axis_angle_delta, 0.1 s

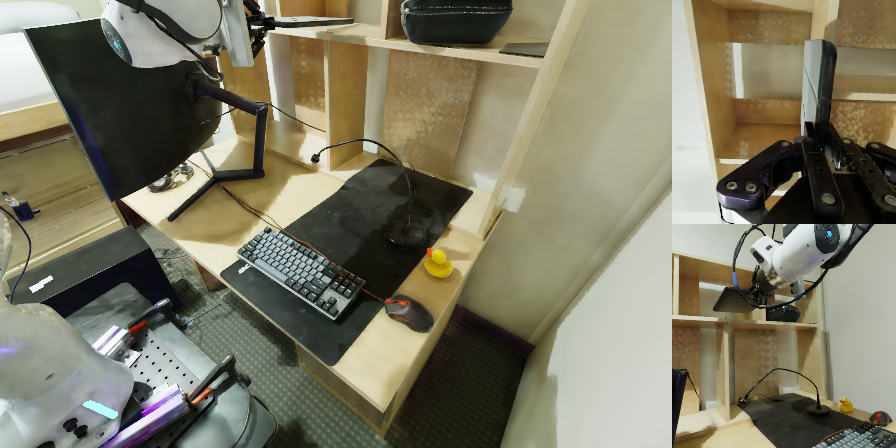R 682 135 536, 100 0 -2, -2 -2 -100, 14. Camera 89 -492 630, 62 46 -64, 59 -81 -1

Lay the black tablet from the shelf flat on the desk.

position: -5.0 -0.5 -2.3; rotation: 0.55 -0.05 -0.84 2.9; gripper: 0.0
